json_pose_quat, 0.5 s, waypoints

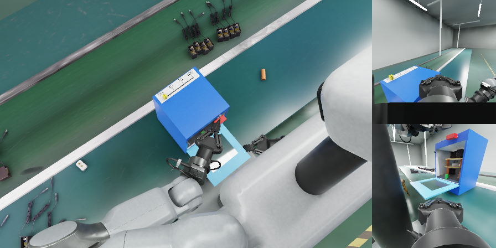R 161 -87 32, 51 80 -30, 84 -54 0, 0. L 259 -26 289, 49 -83 -26, -86 -51 1, 0. Camera 89 247 1242, 22 -18 -96, -58 -81 1
{"right": {"position": [0.161, -0.087, 0.032], "rotation": [0.283, -0.708, -0.388, -0.517], "gripper": 0.000}, "left": {"position": [0.259, -0.026, 0.289], "rotation": [0.304, 0.690, -0.390, 0.529], "gripper": 0.000}}

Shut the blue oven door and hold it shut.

{"right": {"position": [0.158, -0.086, 0.051], "rotation": [0.283, -0.709, -0.388, -0.517]}, "left": {"rotation": [0.303, 0.690, -0.390, 0.529]}}
